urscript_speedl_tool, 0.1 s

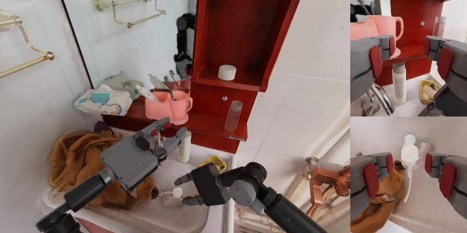R 35 780 395, -49 83 27, 39 49 -78, 70. L 5 418 456, 68 0 74, 74 4 -68, 66. Base. Camera 475, 0 63 78, 100 0 0

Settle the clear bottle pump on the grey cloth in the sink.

speedl(in_tool([0.008, 0.015, 0.015, -0.02, 0.01, 0.00]), a=5) # right
rq_move(89) # right
speedl(in_tool([0.000, 0.000, 0.000, 0.00, 0.00, 0.00]), a=5) # left
rq_move(108) # left
set_base([0.000, 0.000, 0.00])
